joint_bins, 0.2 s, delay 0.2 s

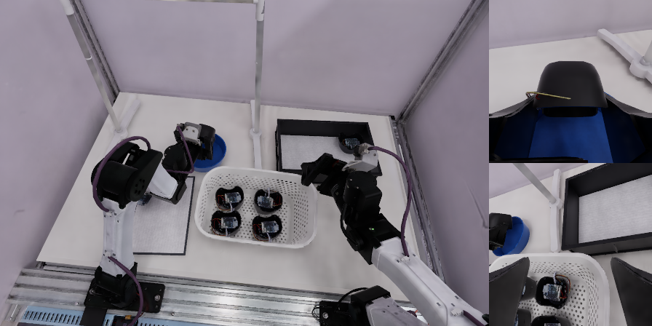R joints 23 56 31 12 10 29, 327 -180 210, 95 20 -24, 9 -90 -42, 86. L joints -15 124 45 79 -2 1, 503 179 87, 97 -22 2, -22 -97 0, 67. Camera -128 1 874, 56 3 -83, 9 -100 3

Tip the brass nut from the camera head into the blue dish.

128 128 128 128 128 128 255 128 128 128 129 128 128 162
